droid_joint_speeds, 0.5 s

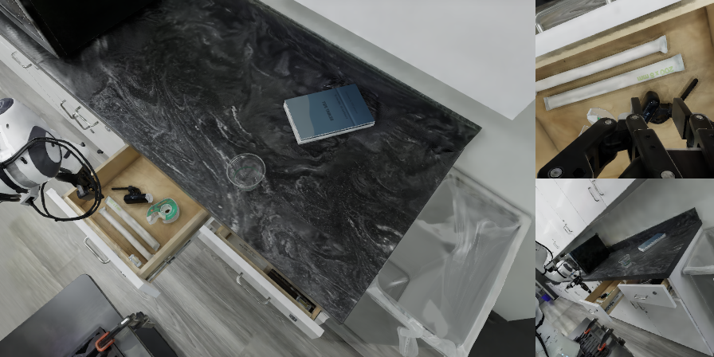R joints 32 24 18 -124 -24 140 85, 365 402 -24, 6 -14 -99, 32 94 -12, 34. Camera 397 -214 843, 33 31 -89, 69 -73 0

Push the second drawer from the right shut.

[0.12, -0.20, 0.13, -0.29, 0.00, -0.04, -0.12, 0.97]
